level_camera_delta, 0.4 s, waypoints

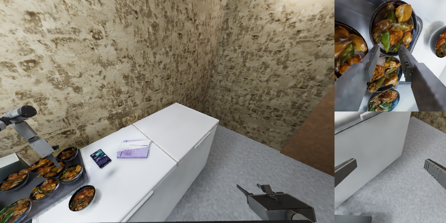R 387 576 257, -3 64 77, 100 0 4, 92. L -603 558 357, 32 93 -16, 83 -36 -42, 25. Base. Camera 679, 0 52 86, 100 1 0

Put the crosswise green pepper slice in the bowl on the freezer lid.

R500500500500500500500 L509544493500499500501 B500500500
